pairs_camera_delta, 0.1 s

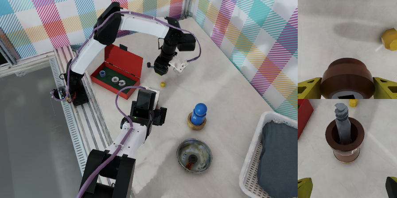R 5 41 890, 16 -17 97, 97 20 -12, 78. L 67 -146 1067, -11 45 89, -49 75 -44, 52. Camera 865, 0 -56 -83

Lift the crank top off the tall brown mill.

R: position x=+0 y=-24 z=-7 rotation rx=+3.5 ry=+1.1 rz=-0.9 grip=+1 | L: position x=-2 y=+1 z=+13 rotation rx=-1.5 ry=+8.8 rz=+17.8 grip=-11
